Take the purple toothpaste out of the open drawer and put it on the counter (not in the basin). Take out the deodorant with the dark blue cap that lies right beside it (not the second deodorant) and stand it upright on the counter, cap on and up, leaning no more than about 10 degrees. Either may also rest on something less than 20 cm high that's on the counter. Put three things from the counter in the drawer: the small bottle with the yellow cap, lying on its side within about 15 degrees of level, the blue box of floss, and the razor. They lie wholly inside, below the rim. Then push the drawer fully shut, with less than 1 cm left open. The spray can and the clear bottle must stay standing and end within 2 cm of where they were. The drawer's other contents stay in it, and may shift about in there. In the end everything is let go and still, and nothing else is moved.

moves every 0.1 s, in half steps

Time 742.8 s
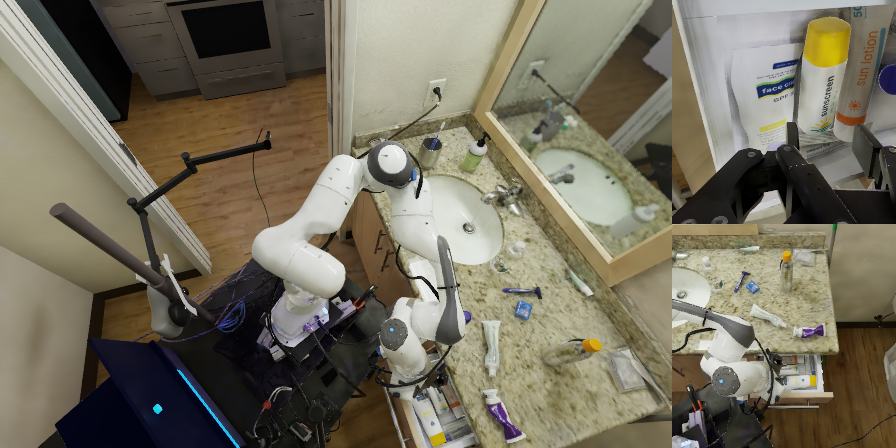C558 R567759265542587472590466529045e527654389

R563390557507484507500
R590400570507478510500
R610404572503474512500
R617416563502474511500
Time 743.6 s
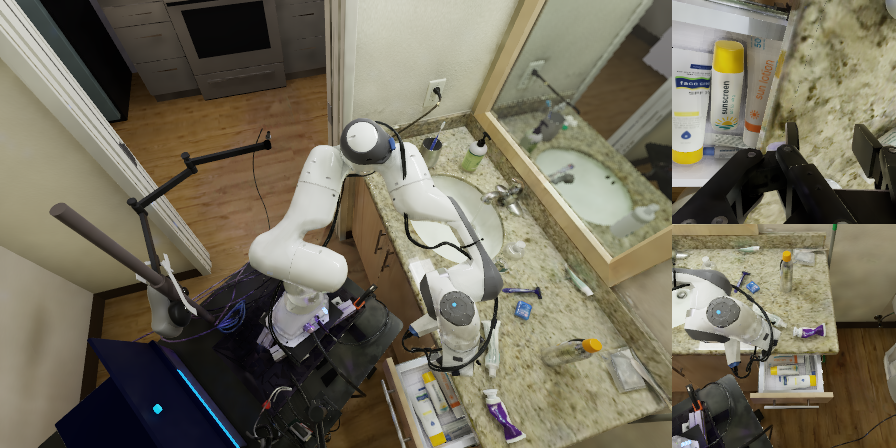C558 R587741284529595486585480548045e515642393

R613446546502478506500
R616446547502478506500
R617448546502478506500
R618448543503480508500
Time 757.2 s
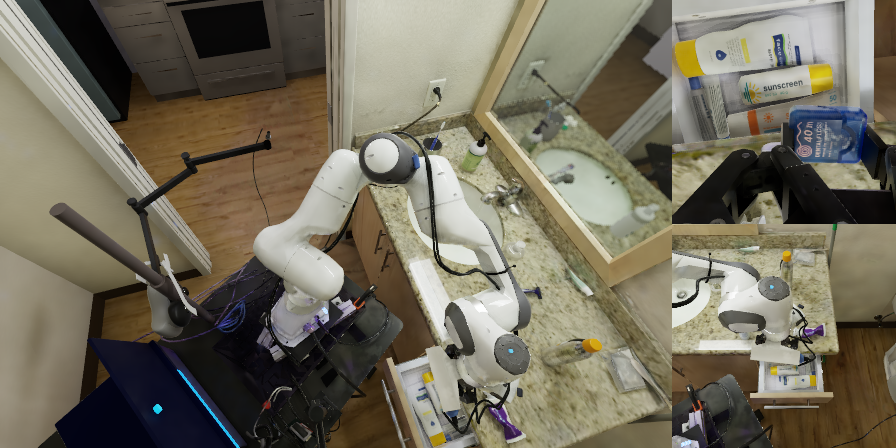C558 R574744273496600500486500599051e527633373

R458536487502480492490
R461544484501480490490
R464546481501480490490
R467560478501482490490
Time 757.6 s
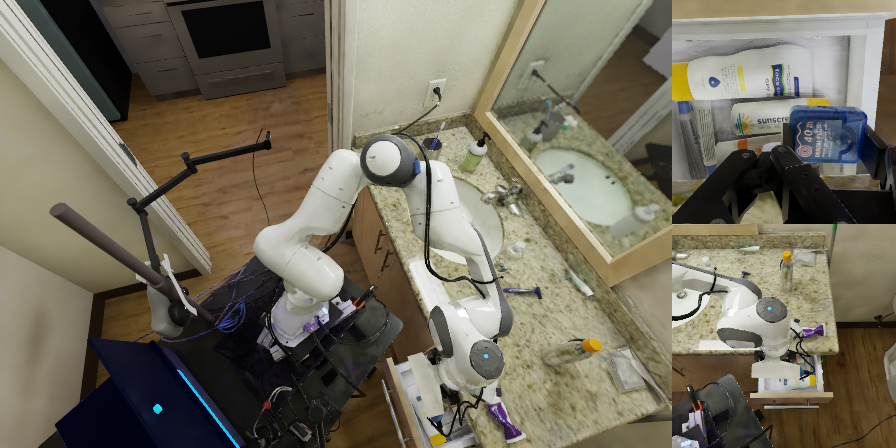C558 R565751273496600500478499598051e528633372

R476568477501486490490
R490556480501490490490
R497560481499492491490
R505556482499494491490
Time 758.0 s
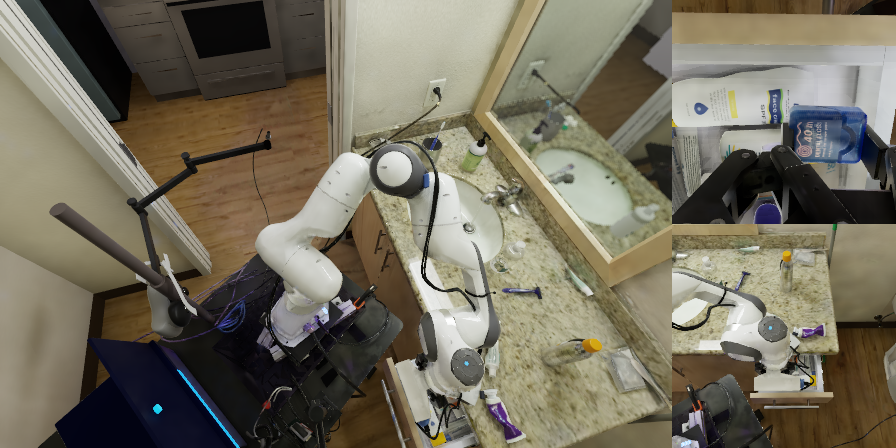C558 R561762272496600501475498597051e532634368

R510544482499496491490
R509542480498496494490
R513536475497496492490
R513534472496496493490
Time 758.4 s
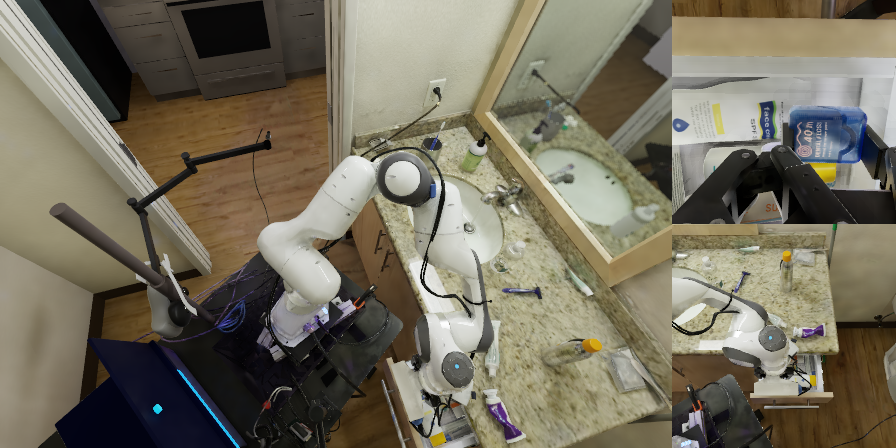C558 R560769273498600502475497597051e535636365

R512524471496496493490
R511522469495496496490
R513518468493494497490
R512520466493494497490
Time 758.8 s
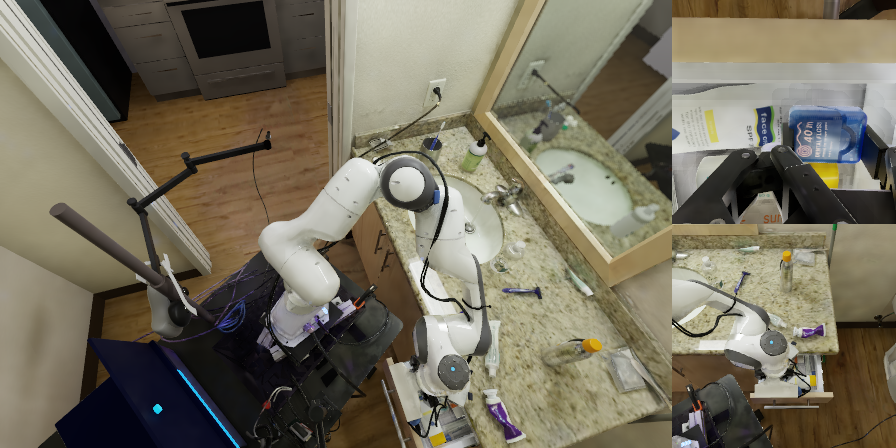C558 R560773273498600504475496597051e536637363

R510522467492494495490
R507520467493496497490
R507518467492496498490
R507518467492496498490
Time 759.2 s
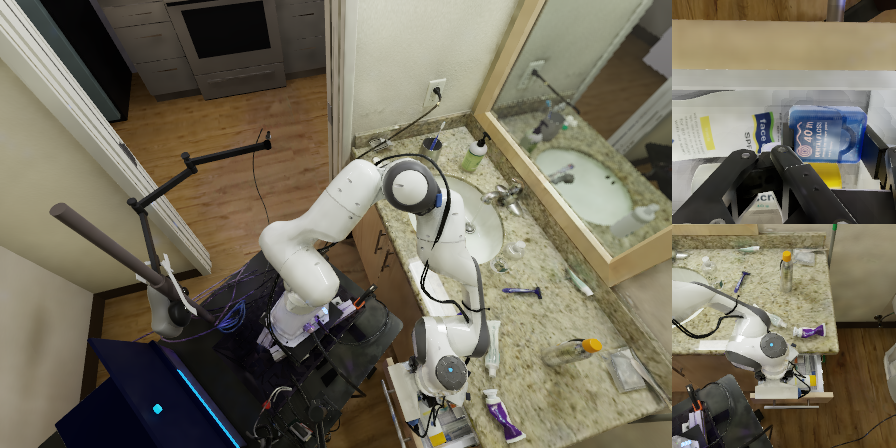C558 R559775273499600503475496597051e538638363

R510512467493496497490
R510510467493496497490
R510506467493496497490
R510504467493494497490
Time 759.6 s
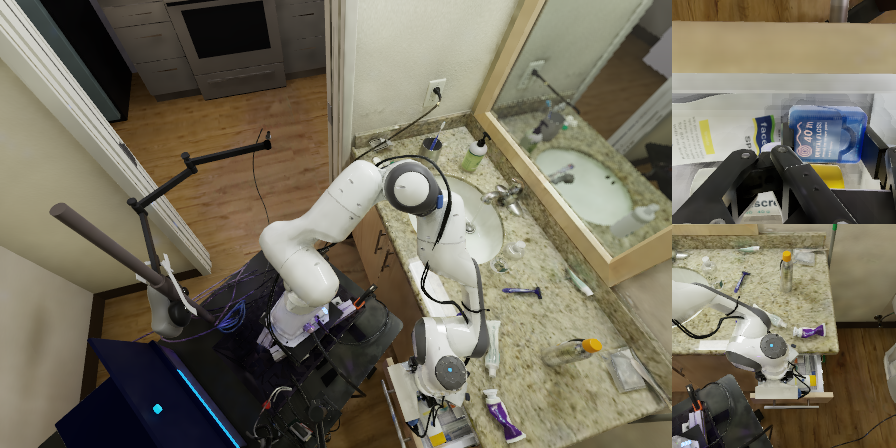C558 R559776273498600503475497597051e538639363

R511502469493494497490
R511502469493496497490
R509502473493496497490
R504504481
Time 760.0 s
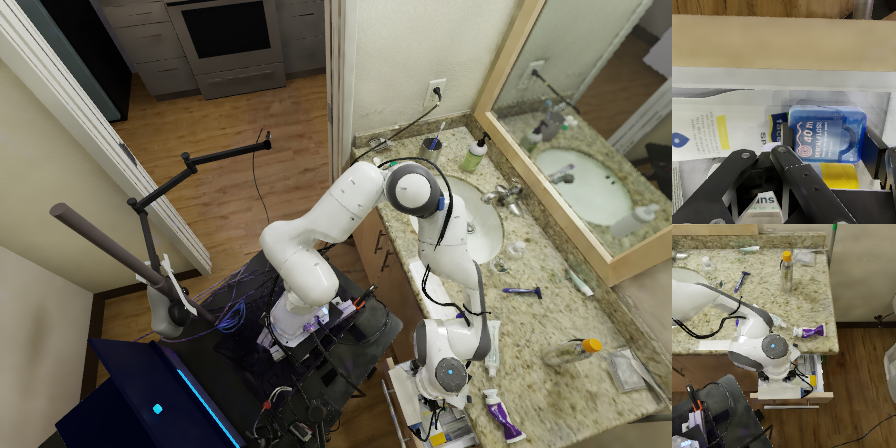C558 R560776270500600501473499596051e539641362

R501504490
hold
hold
R502498503
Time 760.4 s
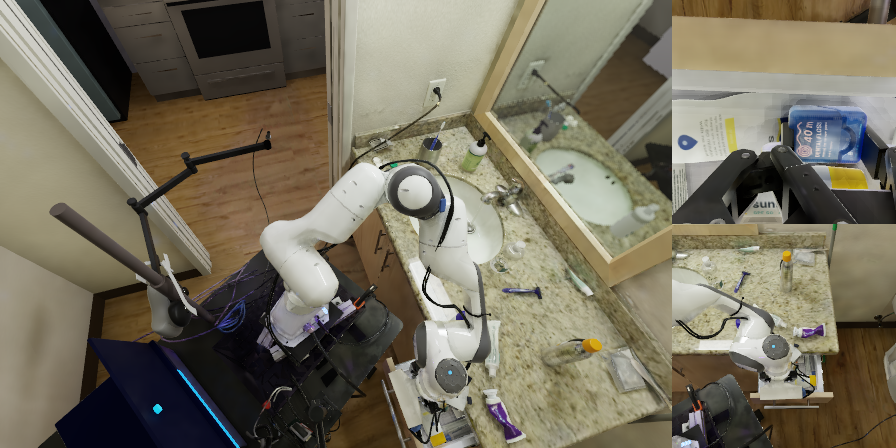C558 R560777269500600500472500596051e540642362

R502496503
R500496504
R500496504
R500496504
R500496504
R500496504
R500496504
R499496503
R499496503
R499496503
R498496501
R498496501
R497498502
R498498504
R498498504
R498498504
R499498503502502499514
R500500504502502499510
